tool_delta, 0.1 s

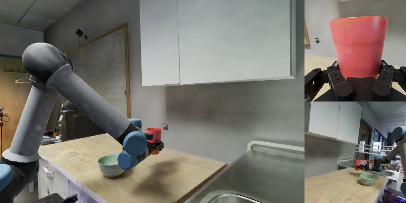R 6 257 932, 39 2 92, 92 1 -39, 63. Camera 386, 0 4 100, 100 2 0

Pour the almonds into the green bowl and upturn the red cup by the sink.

R502498501500500500460
